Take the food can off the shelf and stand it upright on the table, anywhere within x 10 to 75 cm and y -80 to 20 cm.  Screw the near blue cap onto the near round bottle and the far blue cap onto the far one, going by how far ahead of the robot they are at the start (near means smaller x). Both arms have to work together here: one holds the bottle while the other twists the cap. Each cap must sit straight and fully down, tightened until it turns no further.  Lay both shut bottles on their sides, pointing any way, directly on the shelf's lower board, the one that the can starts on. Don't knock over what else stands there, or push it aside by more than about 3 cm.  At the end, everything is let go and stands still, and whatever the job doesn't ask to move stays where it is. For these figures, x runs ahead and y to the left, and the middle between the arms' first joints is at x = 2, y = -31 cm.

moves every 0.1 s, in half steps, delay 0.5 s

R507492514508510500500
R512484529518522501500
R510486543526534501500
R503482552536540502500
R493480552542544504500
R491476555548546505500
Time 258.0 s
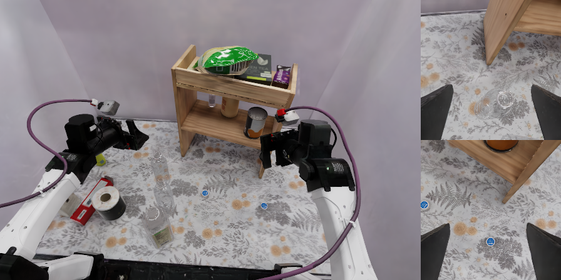C549 R553635359479555581596495528085 L440641382545530584589474462085

R489476557550550505500
R489476557552550507500
R489476557553552509500
R491480557551552509500
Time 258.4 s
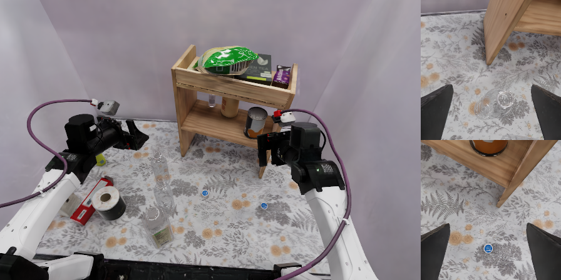C549 R553640364492550586598490515085 L440641382545530584589474462085

R491486559549552509500
R489492555549552509500
R489494551547552509500
R487494545547550511500
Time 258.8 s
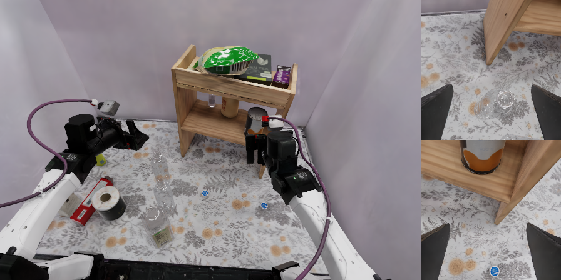C549 R549643370509535593599488495085 L440641382545530584589474462085

R486496539541544510500
R488498529535536510500
R491498521528528506500
R495492510522520505500
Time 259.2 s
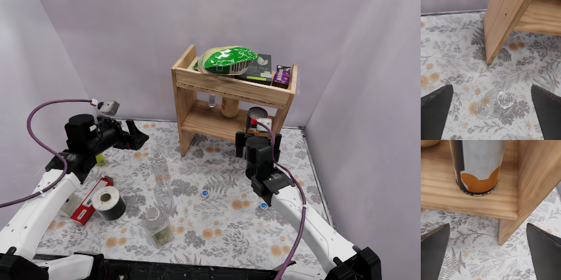C549 R545648378528520594596488474085 L440641382545530584589474462085

R494496506514516503500
R492500504510512501500
R488506507506508500500
R486508507504506500500
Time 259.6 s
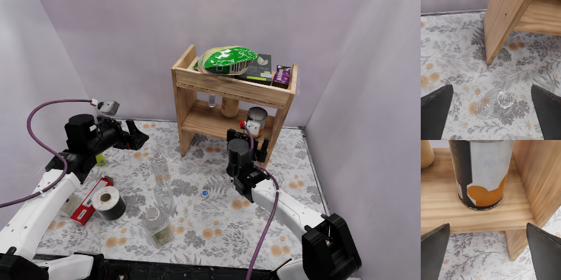C549 R542651385543508590590494457085 L440641382545530584589474462085

R484506507
R484504507504504500500
R484500507
R488496505
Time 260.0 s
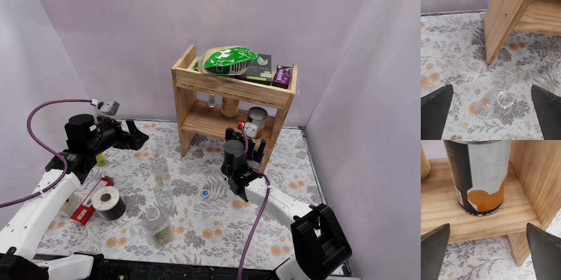C549 R542652386549503587587497451085 L440641382545530584589474462085

R490490503
R490486501
R490488501
R490488501
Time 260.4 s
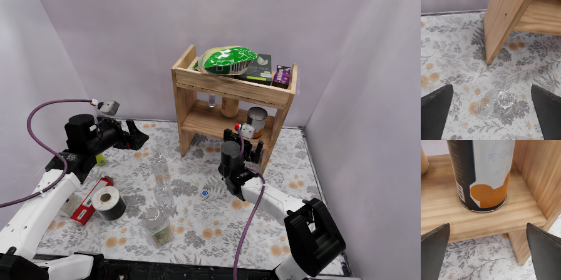C549 R541655387550503586586497450085 L440641382545530584589474462085

R490490503
R494492502
R496492504
R498490502
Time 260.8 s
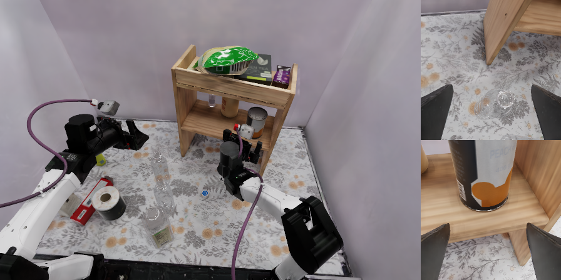C549 R540655387551502586586497449085 L440641382545530584589474462085

R498492502
hold
hold
hold
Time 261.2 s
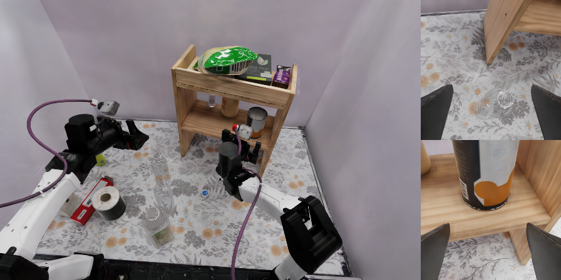C549 R540655387551502586586497449085 L440641382545530584589474462085

hold
R504502508498502498500
R509502518
R518498541498506498500
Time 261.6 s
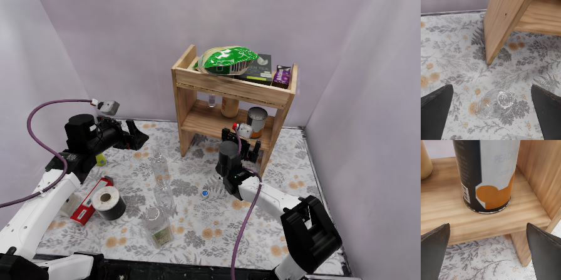C549 R539654388551501586586498449085 L440641382545530584589474462085

R529496560498510498500
R538496570498510498500
R544502568496506498500
R539510556494502496500
R537512550494498496500
R533512544494498498500
R530512538
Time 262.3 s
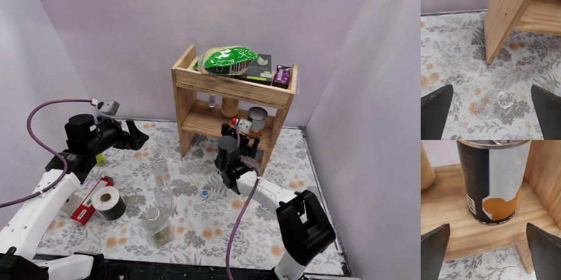C549 R541652395555500584584500445085 L440641382545530584589474462085

R522512527
R513514515
R506518508
R504520506
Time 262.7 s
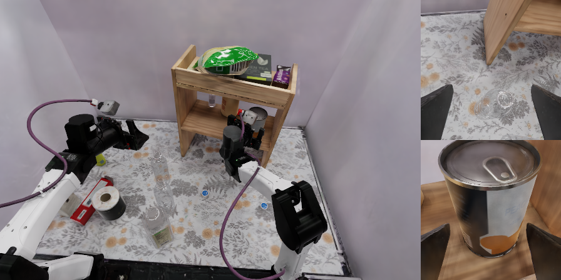C549 R547652403557500582582499443085 L440641382545530584589474462085

R504520506
R506520506
R506518504
R506514504
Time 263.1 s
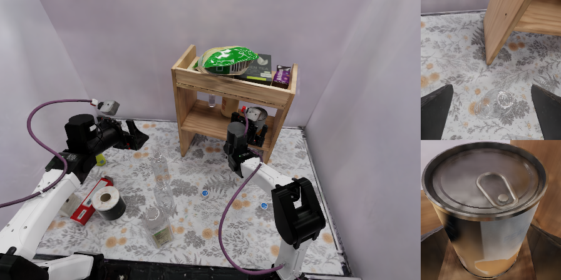C549 R550652405558501582582499442085 L440641382545530584589474462085

R506514504498500498460
R506514504498500498460
R506514504498500500460
R504514502498498500460
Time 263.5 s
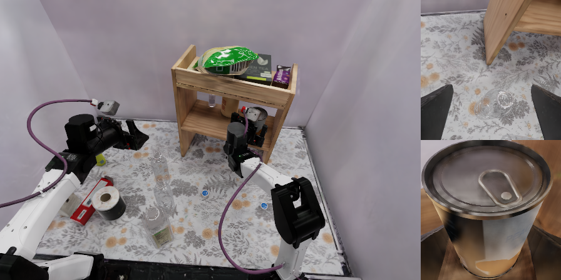C549 R550653406557501582582498443085 L440641382545530584589474462085

R500514502498498500460
R500514502498498498460
R500514500
R500512500
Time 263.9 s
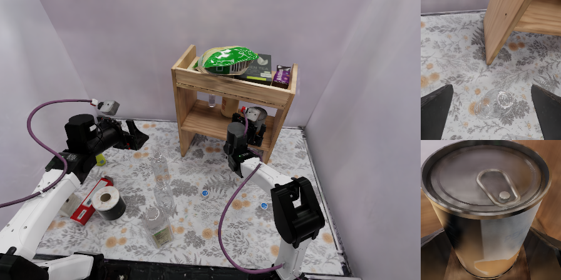C549 R550653406557501582582498443075 L440641382545530584589474462085

R501504488496504500490
R501496478496508500490
R487492451496508500490
R476492427496506498490
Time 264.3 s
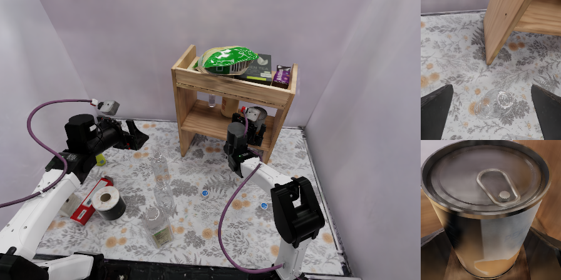C549 R550653406557500582582498443075 L440641382545530584589474462085

R469490410496506498490
R480486395494506496490
R498484392494506496490
R518480387494508494490
R523480409496510494490
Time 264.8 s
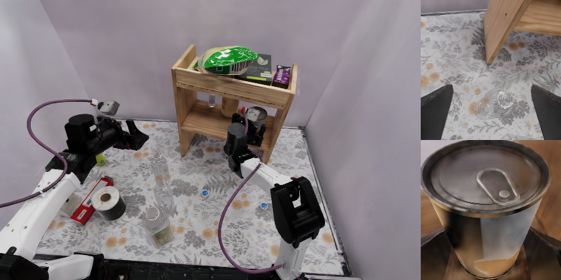C549 R549653404557500582582499443075 L440641382545530584589474462085

R527480410496508492490
R531480408496506492490
R534480398498502492490
R546488397500496494490
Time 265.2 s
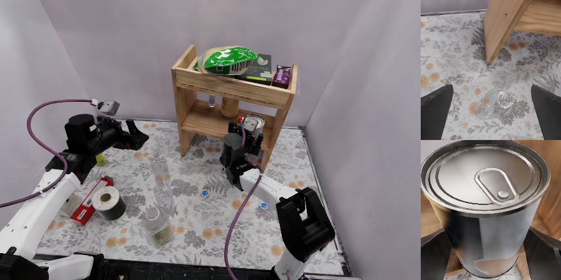C549 R545653391555501584584499445075 L440641382545530584589474462085

R555494405504488496490
R544480433510488501490
R550460463525486509490
R560448491535486514490
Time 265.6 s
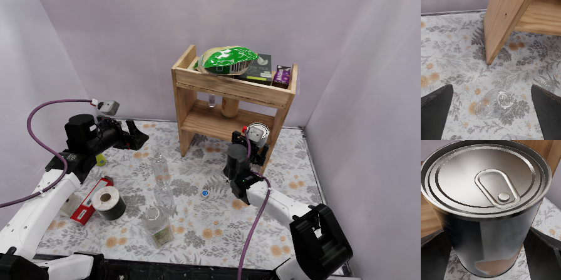C549 R548654380554501584584497446075 L440641382545530584589474462085

R556454499535486514490
R559458513535488512490
R548446529541486512490
R547440543547484511490
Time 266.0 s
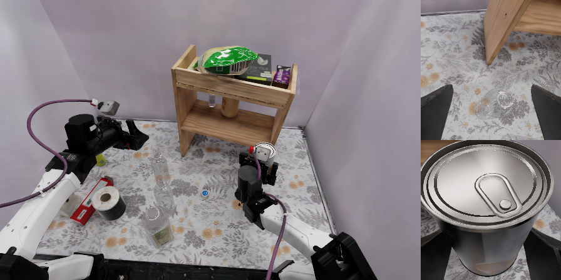C549 R556663367549507587587487453075 L440641382545530584589474462085

R549446551544486508490 L506500494502508502491
R547452555542488506490 L513500487506514502491
R541446558542488504490 L519500481508522502493
R527422551546490501490 L519498479508522504500
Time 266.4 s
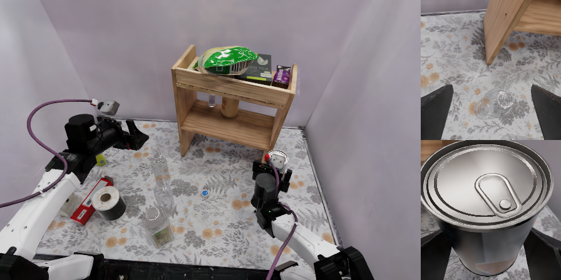C549 R568672366545510589589488456075 L440641382545530584589474462085

R527416557548490501490 L518492471514526503500
R530416562548490499490 L516490461518530505500
R540426572546492499490 L515498453520534505500
R536416566546494497490 L512494461518528503500
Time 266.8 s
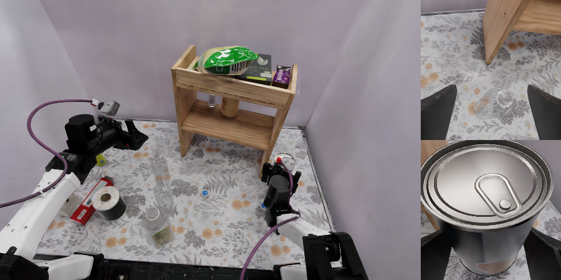C549 R579684371543515589590490458075 L441642381547531583588473460077

R534402576548494495490 L512494463518530503500
R520366575558496493490 L509488475516522503500
R512346571562496493490 L505486484514516503500
R505342558560498491490 L502484492514510501500
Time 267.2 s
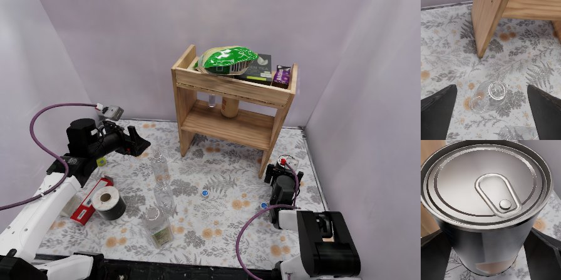C549 R584694375538519590592492463075 L443645376556530577583475450077

R505344550556500491490 L500484494512508501500
R507348546554502491490 L500486496510506501500
R509352546554504491490 L498484496510506501500
R510356541552504491490 L498486498510504501500
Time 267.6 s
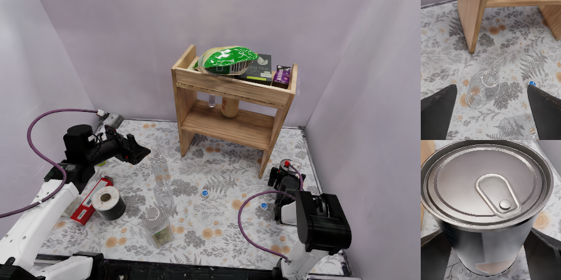C549 R588701378536523590593493464075 L445646372563529573578477442077

R525392547544504494490 L501496484510512501500
R537438550532502496490 L508510471508518502500
R538476542522500497490 L508518469504520502500
R543524546510496499490 L514522459506526504500
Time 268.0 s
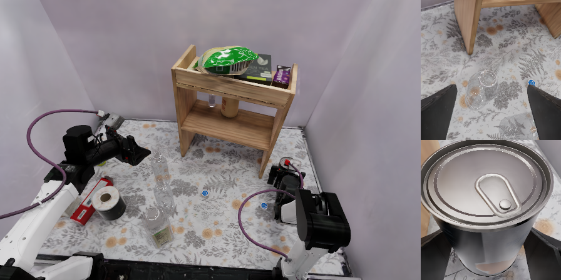C549 R587698380535520592594494466075 L445646371564527572577479439077

R537554550502492500490 L517526451508532506500
R527548551502490500490 L515528451506530506500
R527540557508490500490 L519532443508536506500
R531532554512490499490 L520534437508540506500
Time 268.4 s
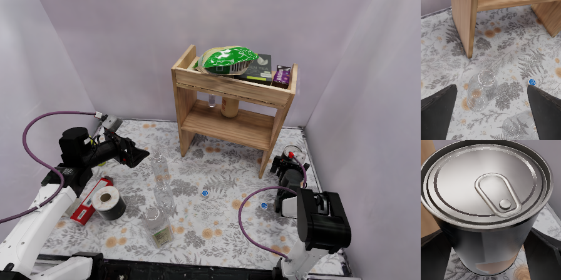C549 R592685388537502593593498463075 L445646368568524569573482434077

R524518543514492497490 L517536447504534506500
R516528531512494497490 L519536443502534506500
R509532516510496497490 L517538443500534506500
R505526514510496497490 L515542445496530504500
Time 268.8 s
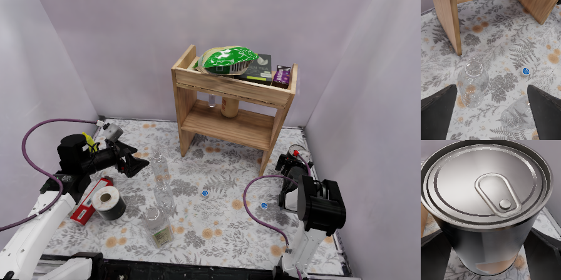C549 R599695394537507593593498463075 L447648362577522560564488424077

R499530510508496498490 L511540449494526504500
R496524504506496500490 L510536457492522502500
R496520502508496500490 L510532461492518502500
R498518502506496500490 L508532465490516503500
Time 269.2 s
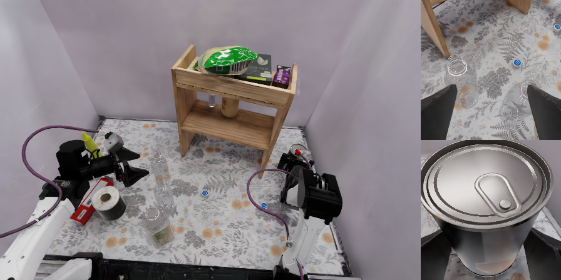C549 R604701400536505593593499464075 L449651355585520549551496414077

R498516500506496500490 L506530470488514503500
R496514500506496500490 L507526476488510501500
R494514498 L507526476488510501500
R494516498 L507526474488510501500
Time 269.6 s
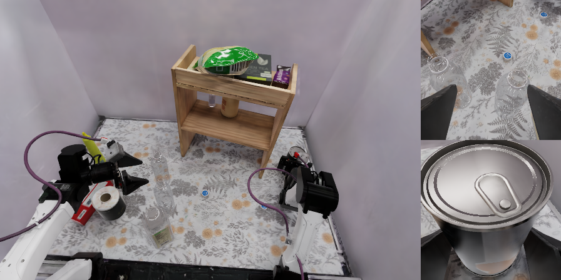C549 R604706400536506593593499464075 L450654350589521540540501408077

R494516498 L508526469486512501500
R496516498 L507524474486510501500
R496518498 L507522478484508499500
R496518496 L505520482484506499500
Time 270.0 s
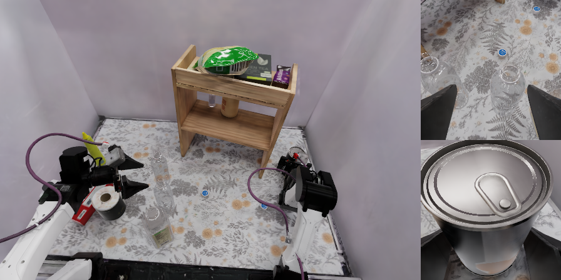C549 R603706401535504593594499465075 L451655348591521536536503407077

R496518496500496500514 L505518484484504499500
R494516496498498500511 L503518484484504499500
R496516494496498502510 L503518486484502499500
R496526494492500502500 L503516488486502499500
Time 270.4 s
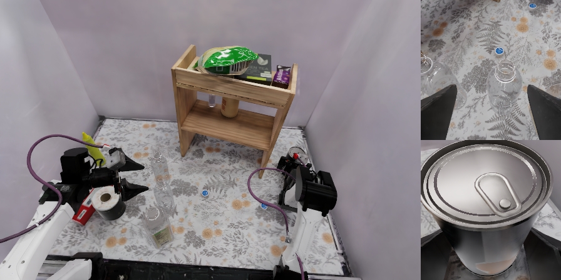C549 R603706401535503594594499465075 L451656346592522533533505406077

R499538490486500505500 L504512492488502499500
R497542490484500505500 L504510494492502498500
R499542490484500505500 L502506498494500498500
R497540490484500505500
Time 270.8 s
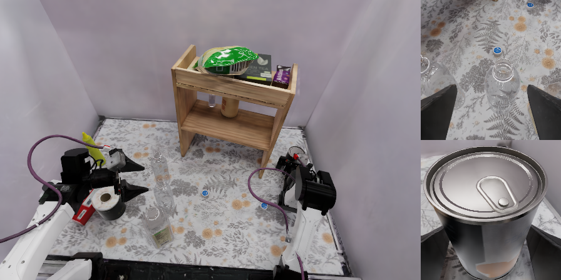C549 R603703402534497594594499466084 L451657345592522532532503405077

R498538492486500505500
R498532492488500505500
R498524492492500502500
R498514494
